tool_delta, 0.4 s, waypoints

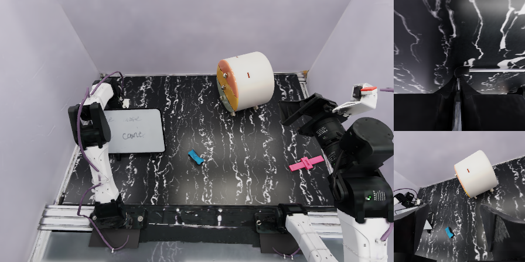R 254 446 330, -13 10 99, 88 46 7, 87. L -365 853 494, 2 99 -16, 100 -2 4, 4. Camera 865, -2 87 50, 100 2 0

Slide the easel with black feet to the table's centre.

R500500500500500500500 L515474496502497500496
